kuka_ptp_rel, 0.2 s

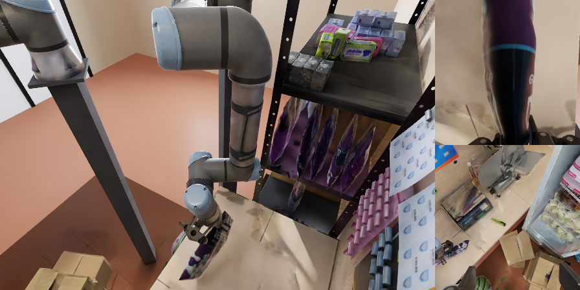R joints -72 -53 -113 -78 83 16, 370 -365 1089, 45 0 -89, 0 -100 -1, 88. L joints -103 -176 -93 -16 101 38, 435 121 210, -20 25 -95, -80 -59 1, 15. Camera 874 -6 1064, -70 20 -69, 27 96 0

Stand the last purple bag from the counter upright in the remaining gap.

L: PTP_REL {A1 -1.91, A2 -0.29, A3 6.34, A4 -14.36, A5 3.31, A6 -4.79}
L: GRIP(0.4)
